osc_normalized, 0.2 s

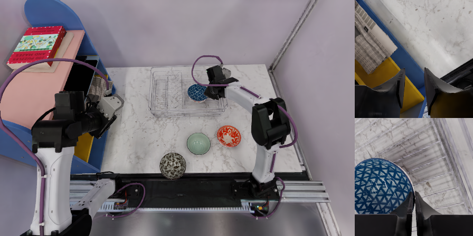R 475 -133 87, 62 -1 -78, -38 -88 -28, 4. L 196 302 284, 60 -18 -78, -62 -72 -32, 29. Camera -112 13 858, 50 3 -87, 0 -100 -3

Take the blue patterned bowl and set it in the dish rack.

[0.000, 0.000, 0.000, 0.000, 0.004, 0.001, 1.00, 0.000, 0.000, 0.000, 0.000, 0.000, 0.000, 0.30]
